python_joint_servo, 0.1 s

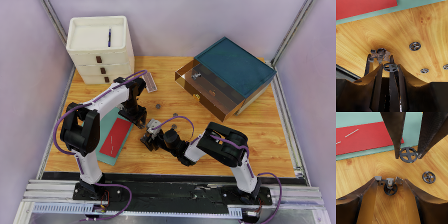R joints 61 119 44 62 1 1, 244 127 34, 49 84 -23, 87 -50 0, 44. L joints -23 106 80 -66 0 -82, 288 148 73, -3 2 -100, 85 -52 -3, 24. Camera -164 1 957, 51 2 -86, 3 -100 -1
right.servo_j([1.062, 2.082, 0.760, 1.086, 0.017, 0.010])
right.gripper.move(0.044)
left.servo_j([-0.396, 1.852, 1.399, -1.149, -0.004, -1.423])
left.gripper.move(0.024)

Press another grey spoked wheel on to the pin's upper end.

right.gripper.move(0.038)
left.servo_j([-0.434, 1.748, 1.304, -1.121, -0.007, -1.479])
left.gripper.move(0.018)
